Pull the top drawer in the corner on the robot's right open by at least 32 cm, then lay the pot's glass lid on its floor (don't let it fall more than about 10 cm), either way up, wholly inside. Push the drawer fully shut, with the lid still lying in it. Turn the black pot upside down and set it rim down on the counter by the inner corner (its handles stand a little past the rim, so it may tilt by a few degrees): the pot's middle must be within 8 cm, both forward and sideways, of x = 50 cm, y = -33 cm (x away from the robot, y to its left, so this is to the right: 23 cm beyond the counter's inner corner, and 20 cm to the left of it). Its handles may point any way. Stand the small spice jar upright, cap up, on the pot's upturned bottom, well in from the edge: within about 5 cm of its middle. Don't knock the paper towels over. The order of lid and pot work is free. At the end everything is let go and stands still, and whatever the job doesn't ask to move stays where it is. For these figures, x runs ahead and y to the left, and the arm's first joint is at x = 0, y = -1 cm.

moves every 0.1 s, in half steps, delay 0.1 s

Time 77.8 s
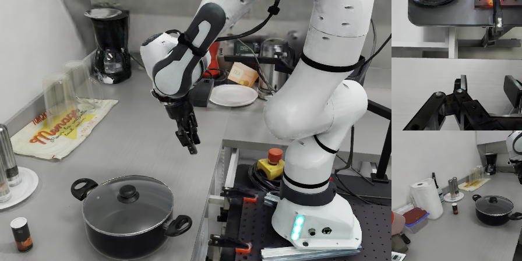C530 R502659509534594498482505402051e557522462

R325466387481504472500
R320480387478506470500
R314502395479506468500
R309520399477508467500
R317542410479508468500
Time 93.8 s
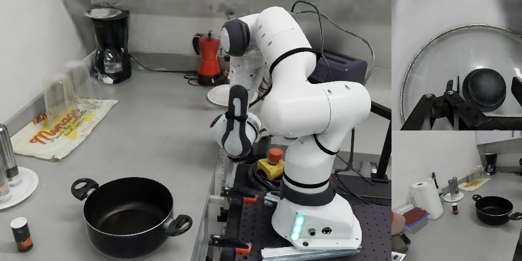C530 R577741565563576482472500404067e549582535

R496504491
R497504494
R495504497
R496504500
hold
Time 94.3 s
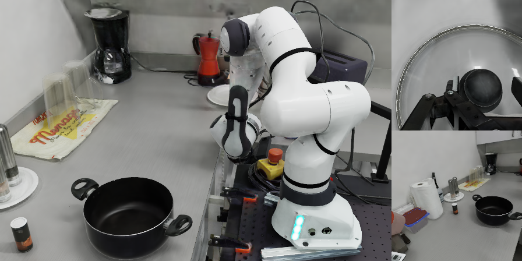C530 R576742563562576482472500404067e549582535

hold
R498472504501500503500
R498444504
R490408506501500507500
R483380507501498510500
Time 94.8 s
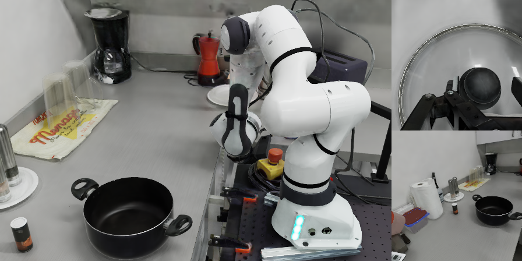C530 R575738564561577483472501404067e549577533

R459366509501496519500
R436360513502494526500
R407368513502492533500
R388378510502492538500
R367394505500490541500
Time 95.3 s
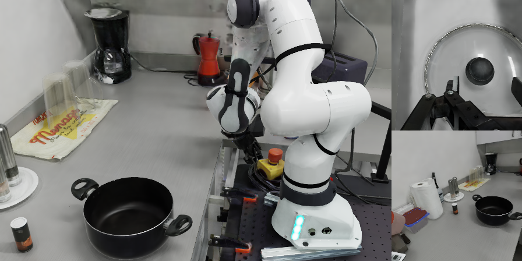C530 R565718569553584489475503403067e552560525

R354408501500490541500
R357422470499490540500
R364432440498492538500
R403452406495494531500e507440438
R438466384494496524500
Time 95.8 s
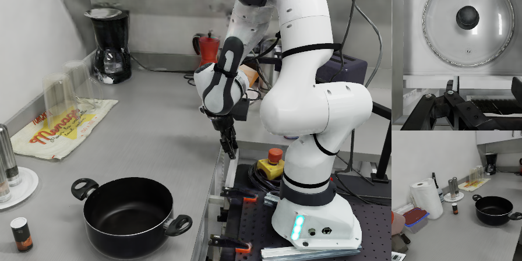C530 R537703566532594494479501402067e555546515

R470476395493498517500
R485482414494498511500
R493484451496500507500
R494486478
R493490496
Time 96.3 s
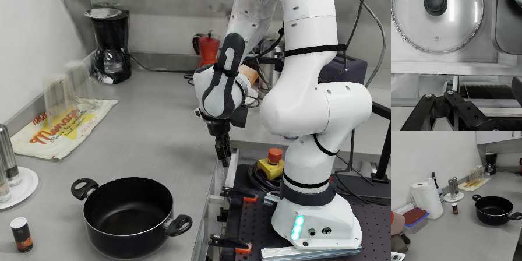C530 R532700550525597492481497402067e555539507

R492492502
R491494504
R491496504
R495496504
R497498505
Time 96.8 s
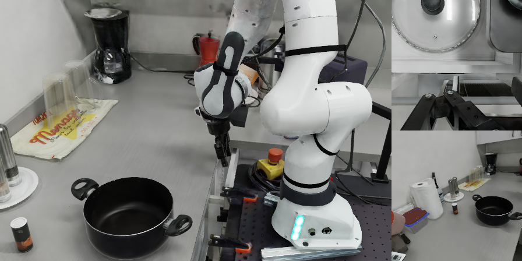C530 R531699549523597492480497402067e556538506

R500500504
hold
hold
hold
hold
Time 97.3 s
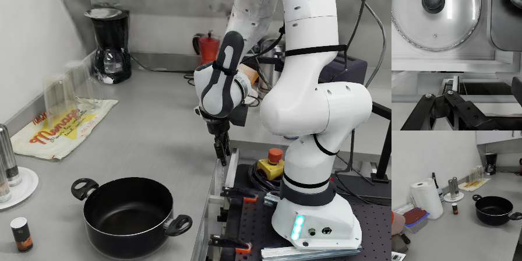C530 R531698549523597492481497402067e556538506

hold
hold
hold
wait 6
R492508468497500501460
R486514438495500504460
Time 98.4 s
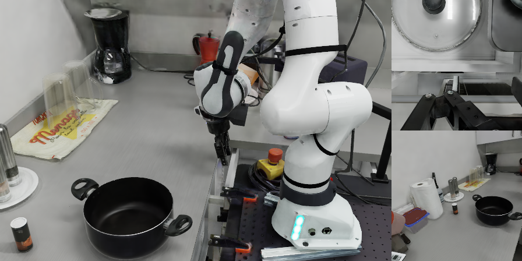C530 R531698549523597492481496402066e556538506

R475520391493500505460
R469524356491502509460
R463530337492504511460
R463532332493506512467
R476556371497506510476
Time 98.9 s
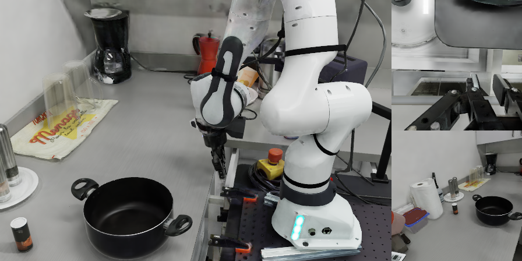C530 R526704527520597485483488402014e552539507

R490578410499506506486
R504596454501506503500
R511608483501506503500
R511586506504504502500
R506562522506504501500e452556531
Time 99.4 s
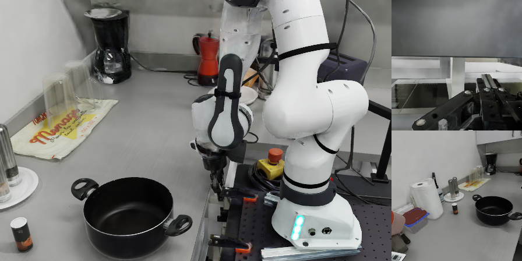C530 R525715516518597483482486403000e545546511

R503534529506502501500
R499514531508502502500
R500504541509502500500
R505500557511502501500
R511500585513502500500
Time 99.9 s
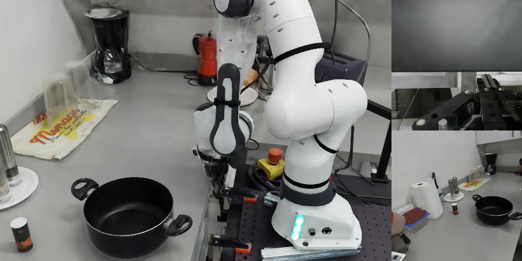C530 R527722519518597483481486403000e542552516

R516500609513500500500
R521500625513498500500
R522498635513498500500
R526498637515498501500e518510517
R525498634514498499500e514512517
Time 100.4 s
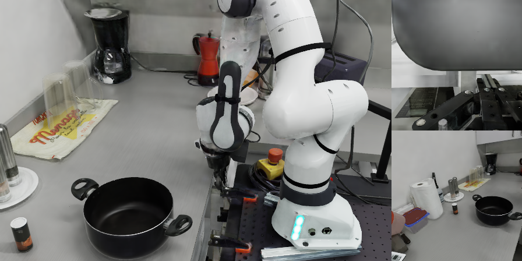C530 R529722535518598488480491402000e545553518

R525498630514498499500
R524500624513500498500
R526500621513498498500
R526500621513498498500
R530500621516494495500
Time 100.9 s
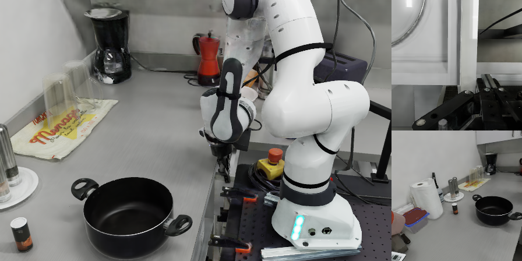C530 R533721552519598494481497402000e548555521

R534500623520490493500
R539500621522484489500
R544500620525476484500
R556502607521462477500
R563502593518452471500
